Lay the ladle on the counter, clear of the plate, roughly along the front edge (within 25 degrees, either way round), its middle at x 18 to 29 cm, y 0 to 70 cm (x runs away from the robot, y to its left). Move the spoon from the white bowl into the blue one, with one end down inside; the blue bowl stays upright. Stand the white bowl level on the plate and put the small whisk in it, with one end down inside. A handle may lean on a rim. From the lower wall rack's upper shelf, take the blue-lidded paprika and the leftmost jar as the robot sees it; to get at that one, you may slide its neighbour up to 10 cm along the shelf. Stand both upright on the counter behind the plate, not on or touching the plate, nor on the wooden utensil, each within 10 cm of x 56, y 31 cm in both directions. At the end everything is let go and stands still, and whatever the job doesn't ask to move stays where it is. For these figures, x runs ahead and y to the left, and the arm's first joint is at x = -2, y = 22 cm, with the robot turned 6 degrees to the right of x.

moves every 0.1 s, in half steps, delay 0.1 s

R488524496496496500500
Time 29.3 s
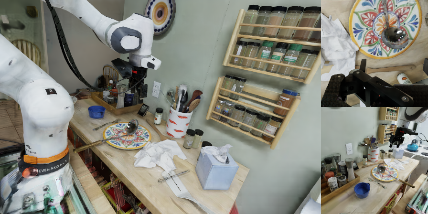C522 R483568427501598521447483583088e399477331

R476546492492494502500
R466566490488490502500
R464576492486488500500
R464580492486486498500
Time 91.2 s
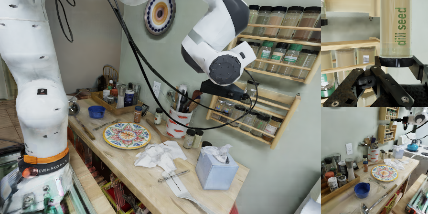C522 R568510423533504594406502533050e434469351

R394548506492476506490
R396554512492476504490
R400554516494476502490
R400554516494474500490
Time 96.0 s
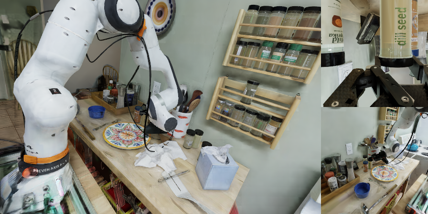C522 R494604482463526589407496463050e461486391

R498508506500502490490
R498504506500502490490
R496504504500502490490
R496504504500502490490
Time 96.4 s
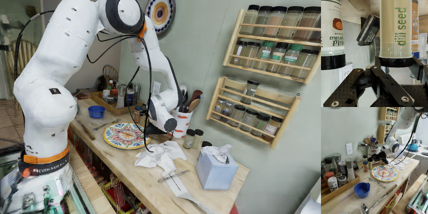C522 R494604482463526589407497463050e461487391

R496506504500502492490
R494504500498502494490
R496504498
R496504494
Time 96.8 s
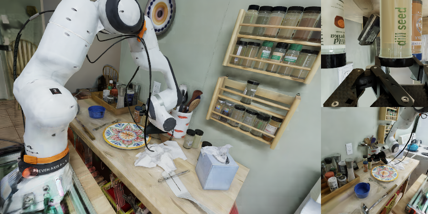C522 R494605484465527590407500463050e461487392

R496504492
R496504492
R498504492
R498504494
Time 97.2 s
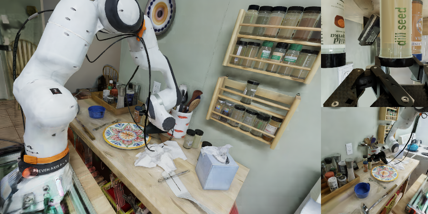C522 R494605483466528590407500464050e460486391

R498504494
R498504496
R498504496
R498504498
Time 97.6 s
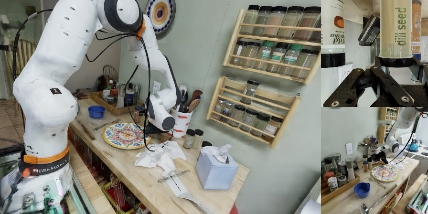C522 R494605483466528590407500464050e460486391

hold
R500502498500498500526
R500502498500498500526
R500502498500498500526
R500498502502498502518
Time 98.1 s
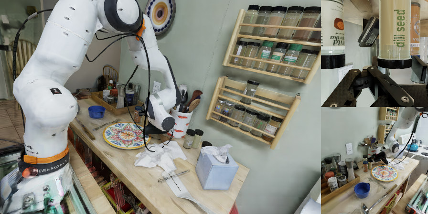C522 R494606482466529590406500465067e460486391

R512484480
R522476454502498500490
R512454438496500498490
R494430430492502498494
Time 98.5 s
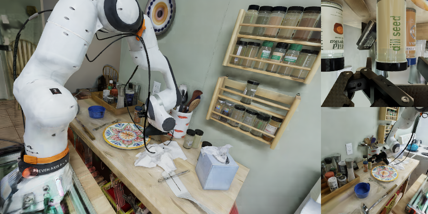C522 R495607478465531588407500463065e458484389

R454400440482504494500
R420382450470504492500
R400386472464504490500
R386396488462504490500
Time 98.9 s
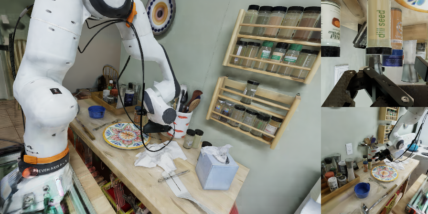C522 R490598470468544584407501463066e449476378

R412424496474504494500
R418452504474504494500
R424476512472504494500
R418490522464504492500
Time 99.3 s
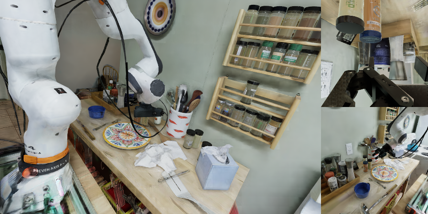C522 R477590471471558576407503463066e434470365

R408490534462502490500
R406488538462502490500
R408486540462504490500
R414486540464506490500
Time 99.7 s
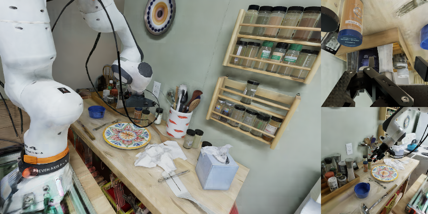C522 R463591475475574562408502461066e428469363

R416488542466508490500
R416488546468510492500
R416492546468512494500
R418496548470514496500
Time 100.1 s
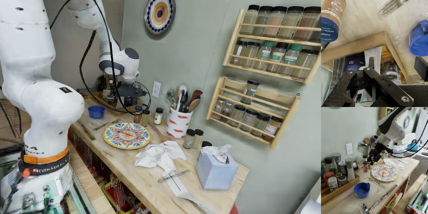C522 R450590480481586548408502460066e424469363

R420500550470518496500
R424506552472520498500
R426512556474522498500
R424516558476524500500
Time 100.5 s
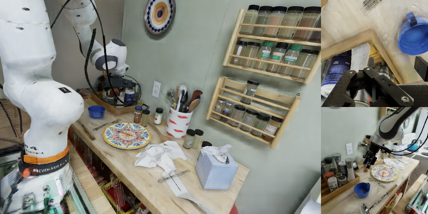C522 R437589485488592536407502464066e422470366

R424518558476526502500
R422518558476528504500
R422518556476530506500
R424518556478532508500
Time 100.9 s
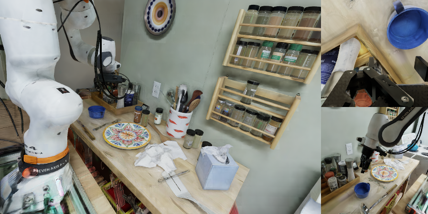C522 R424591492494596529404502472066e424471373

R426520558480534508500
R424522558480536508489
R420524558480538506489
R418524558482538506492
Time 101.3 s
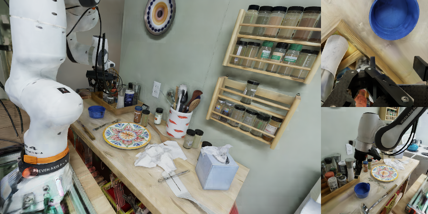C522 R413594499496597523401500485055e427474382

R418524558482538506500
R422524558482538504500
R426524560482538502500
R428524560482538502500
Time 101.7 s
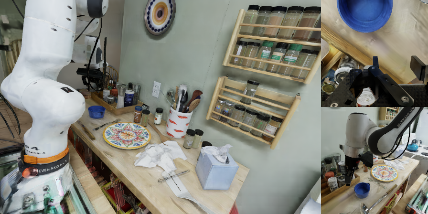C522 R400596505497598518400497499055e428478392

R428526562482538502500
R428526560482540500489
R430528562482540500489
R430528562482540498492
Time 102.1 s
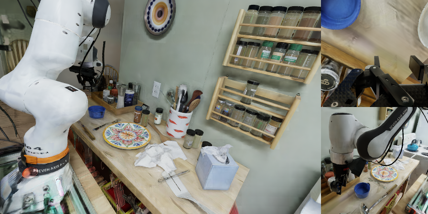C522 R387598512497599513401496514043e426484402

R430528562482538498500
R434528560482536498500
R442526554484534498500
R454524548486530496500
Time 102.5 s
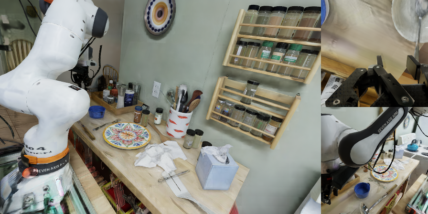C522 R376601519498600507404496527044e422492411

R474518536488524496500
R482516530488522496500
R486512524490520494500
R486512522490520494500
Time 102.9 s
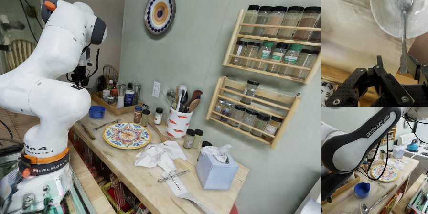C522 R370603523498600505406496533044e419498417

R486510518490518494500
R488510516492518496500
R490510514492516496500
R492510514492516496500
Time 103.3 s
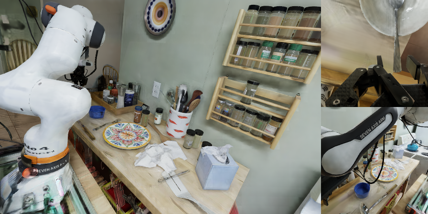C522 R367603525498600503407497537044e417501419

R492510512490516496500
R496510508492516496500
R500508504492514496500
R504508502492512496500
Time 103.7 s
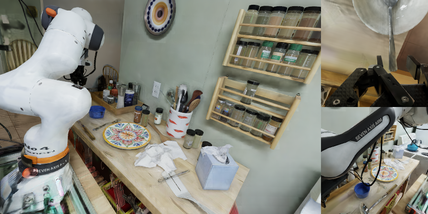C522 R365604527498600503408497539044e416503421

R506506500492512494500
R506504498494510496500
R506504498494510496500e498514510
R504504498494508496500
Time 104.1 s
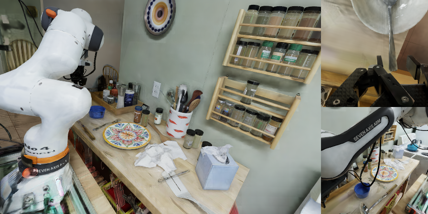C522 R366604527499600501409499541044e415504421

R504504500496506498500
hold
hold
hold
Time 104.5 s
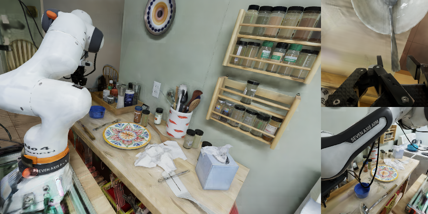C522 R367605527500600499410500544044e415505422

R498498498
R500498496
hold
R504498498
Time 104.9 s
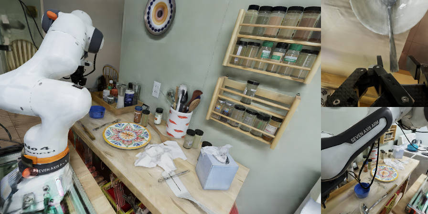C522 R366605527500600500410500544044e415506422

R504500498
R502500496
R500500496
R500502496
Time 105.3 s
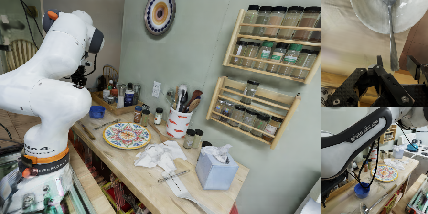C522 R366604527500600499410500544044e415506422

R500502496
R502502496
hold
hold
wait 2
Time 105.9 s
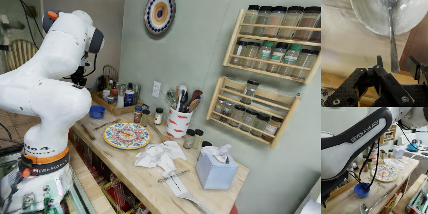C522 R366605527500600499410500544044e415506423

hold
R496516504500490500500
R490536506500482500500
R488554506500482500500
R486570508502486502500
R488566512502492502500
R488556512504494502500
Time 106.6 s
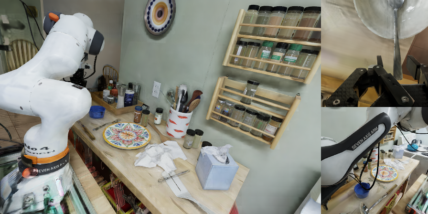C522 R366612526501600498408502538044e415508424

R490536514504496502500
R490518514504496502500
R492508514
R492506514
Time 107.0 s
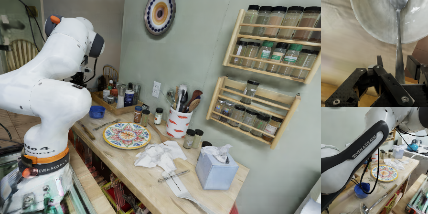C522 R366616526501600498407502538044e415510425

R492504516504496502460
R492504514504496502460
R494504514504496502460
R496506510502498500470
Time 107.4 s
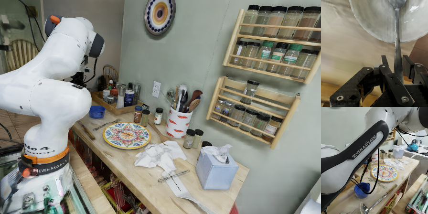C522 R365616526500600499407501537019e415510425

R498506508502500500481
R498506506500500500487
R498474506500500500487
R500444506500500500487
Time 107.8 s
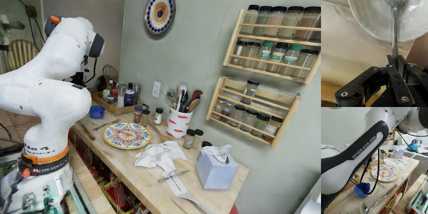C522 R365616527500600500407500536013e415510425

R500414506
R502392498
R502410486
R500436480494500500490
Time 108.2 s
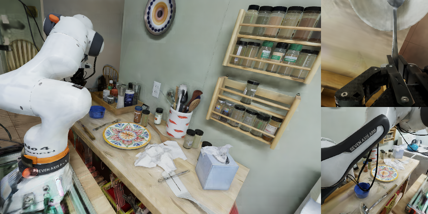C522 R365605531501600503407499536013e414508424

R498466476492500500490
R500484474492500502490
R500490476492500502490
R500490476492500502490
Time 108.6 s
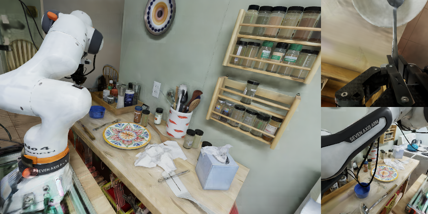C522 R365602530501600503407500536013e414507423

R502490480492500502490
R502490484
R502490490
R502494496
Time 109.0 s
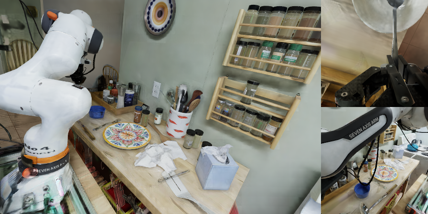C522 R364601528500600499407500536013e414506423

hold
hold
hold
hold
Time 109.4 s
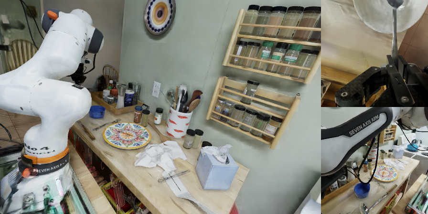C522 R365601527500600499407500536013e415506422

hold
hold
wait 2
R528492500504500498490
R558486500506498498490
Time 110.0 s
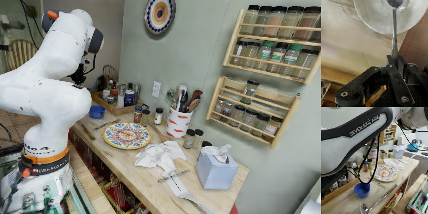C522 R365601527500600499407501536013e416505422

R584480498508496498490
R598476498510494498490
R600474494510494498490
R594476488510494498490
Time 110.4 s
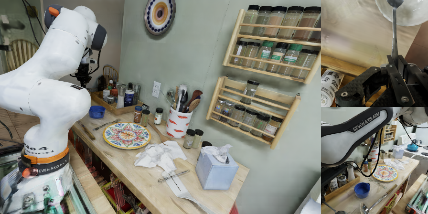C522 R379598528501600501406501534013e420500419

R588478482510492498490
R584482478512492498490
R584486472512492498490
R584488468514492498490
